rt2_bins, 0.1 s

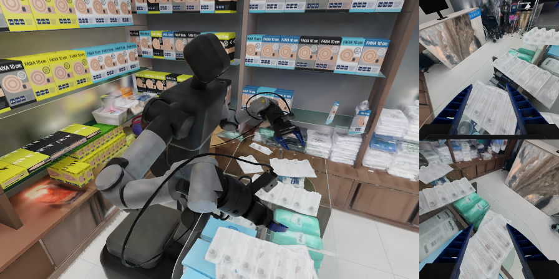R 396 -339 164, 62 45 -64, 69 -71 17, 78. L 435 177 144, 61 -62 -49, -75 -65 -10, 78. Camera 378 -844 693, -31 82 -48, 94 35 0

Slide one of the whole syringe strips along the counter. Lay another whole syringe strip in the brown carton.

0 125 126 124 122 134 136 80 128 117 124 131 131 117 81
